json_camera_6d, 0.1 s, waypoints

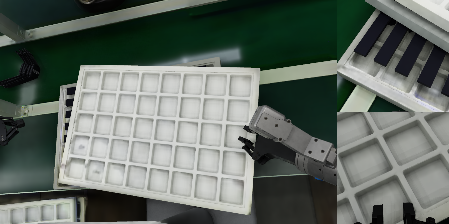R 169 50 599, -50 -18 85, 48 -87 9, 19. L -412 32 777, 79 -31 52, 54 76 -36, 0. Camera 755, -26 -26 -93
{"right": {"position": [0.169, 0.050, 0.599], "rotation": [-0.722, -0.457, -0.520, 0.483, -0.871, 0.094], "gripper": 0.019}, "left": {"position": [-0.412, 0.032, 0.777], "rotation": [0.285, -0.567, -0.773, 0.537, 0.763, -0.361], "gripper": 0.000}}

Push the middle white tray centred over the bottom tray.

{"right": {"position": [0.208, 0.057, 0.587], "rotation": [-0.732, -0.456, -0.506, 0.474, -0.875, 0.103], "gripper": 0.020}, "left": {"position": [-0.405, 0.039, 0.805], "rotation": [0.279, -0.573, -0.770, 0.543, 0.756, -0.366], "gripper": 0.000}}
